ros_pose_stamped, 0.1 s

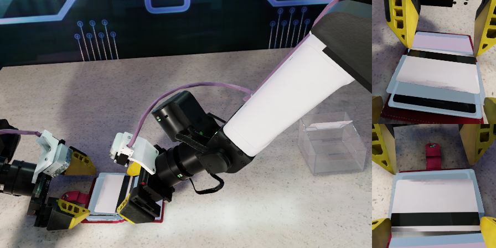R 231 95 31, 9 79 -60, 99 -12 -1, 84. L 240 174 28, 3 -89 -46, -100 -4 1, 95. Camera -125 -4 495, 75 -3 -66, -7 -100 -4
right_pose: {position: {x: 0.2309, y: 0.0949, z: 0.0313}, orientation: {x: -0.671, y: -0.593, z: -0.329, w: 0.300}}
right_gripper: {position: 0.0841}
left_pose: {position: {x: 0.2400, y: 0.1740, z: 0.0281}, orientation: {x: 0.616, y: -0.591, z: 0.372, w: 0.363}}
left_gripper: {position: 0.0947}

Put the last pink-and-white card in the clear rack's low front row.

right_pose: {position: {x: 0.2309, y: 0.0949, z: 0.0311}, orientation: {x: -0.671, y: -0.594, z: -0.329, w: 0.300}}
right_gripper: {position: 0.0800}
left_pose: {position: {x: 0.2396, y: 0.1663, z: 0.0277}, orientation: {x: 0.626, y: -0.585, z: 0.373, w: 0.356}}
left_gripper: {position: 0.0955}
